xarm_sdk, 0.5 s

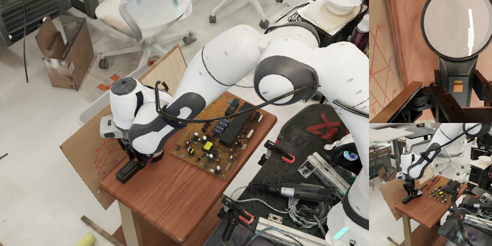R 609 265 56, -3 -1 -100, -100 -6 3, 44. Camera -7 684 1165, 43 -45 -78, -72 -70 0
arm.set_servo_cartesian([608.6, 265.2, 56.5, 178.4, -0.2, -86.6])
arm.set_gripper_position(421)

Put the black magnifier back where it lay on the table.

arm.set_servo_cartesian([621.7, 269.2, 29.1, 179.9, 0.1, -85.6])
arm.set_gripper_position(32)
